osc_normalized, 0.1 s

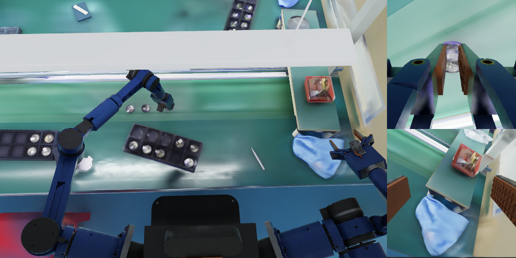R 324 -506 358, 80 3 -60, 30 -89 35, 75. L 615 125 38, 19 -9 -98, 43 90 0, 12. Camera -14 21 1295, 38 -1 -93, -2 -100 0

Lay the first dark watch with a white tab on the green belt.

[0.000, 0.000, 0.000, 0.000, 0.000, 0.000, -1.00, -0.002, 0.003, -0.011, 0.000, 0.000, 0.000, 1.00]
